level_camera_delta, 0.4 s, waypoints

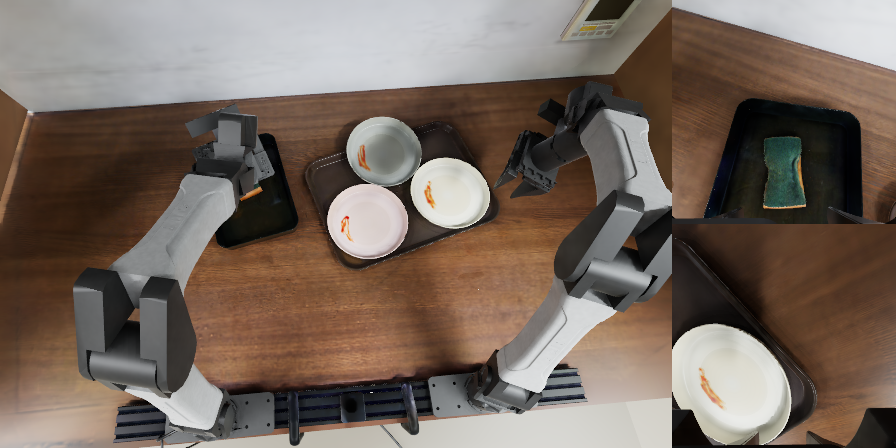R 360 691 350, -20 96 18, 88 26 -39, 40. L -204 675 377, -31 72 62, 89 0 45, 72. Camera 787, -1 93 37, 100 1 0

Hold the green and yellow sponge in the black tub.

R494510488490503506485 L501514504499497501500
